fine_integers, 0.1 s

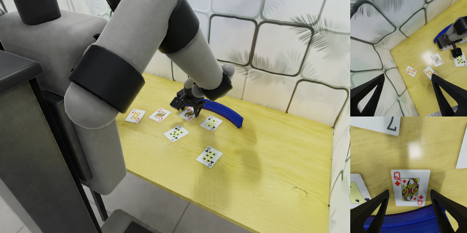R 485 -51 17, 1 -1 -100, 21 98 -1, 75. L 407 154 402, 60 0 -80, -48 -80 -35, 89. Camera -262 -383 644, 68 37 -63, 48 -88 0
48471,-5092,1684,3239,31165,-106,7458,40652,15387,40151,-26682,8820,-8901,8932

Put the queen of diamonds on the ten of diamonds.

48408,-5062,1362,3233,31216,-112,7574,40509,15254,39956,-26679,8822,-8902,8932
